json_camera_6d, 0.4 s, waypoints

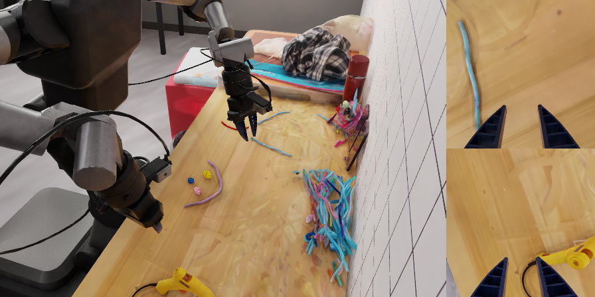R -158 175 877, 20 58 79, 81 35 -46, 29. L 85 -45 1300, 22 88 41, -69 44 -57, 32. Camera 831, -1 -80 -61
{"right": {"position": [-0.158, 0.175, 0.877], "rotation": [0.547, -0.732, 0.406, 0.813, 0.350, -0.464], "gripper": 0.029}, "left": {"position": [0.085, -0.045, 1.300], "rotation": [0.685, 0.161, -0.711, -0.695, 0.439, -0.570], "gripper": 0.032}}

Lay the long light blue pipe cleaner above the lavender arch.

{"right": {"position": [-0.159, 0.175, 0.877], "rotation": [0.547, -0.732, 0.406, 0.814, 0.351, -0.463], "gripper": 0.028}, "left": {"position": [0.142, -0.060, 1.345], "rotation": [0.772, 0.050, -0.633, -0.568, 0.501, -0.653], "gripper": 0.032}}
